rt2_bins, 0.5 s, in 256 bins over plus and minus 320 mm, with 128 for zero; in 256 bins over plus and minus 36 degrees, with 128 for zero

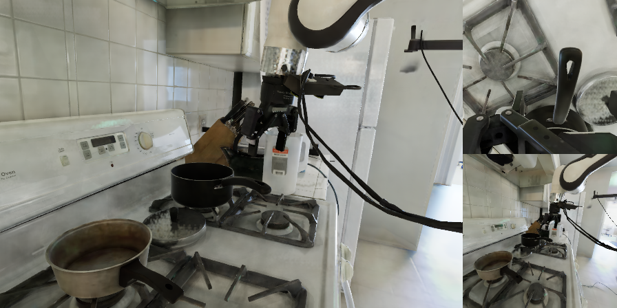R 654 -91 209, 11 -7 -99, 37 93 -3, 87. Camera 463 468 339, 43 -87 -23, -89 -46 7

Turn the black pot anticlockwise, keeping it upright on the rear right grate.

0 131 129 128 129 126 125 0
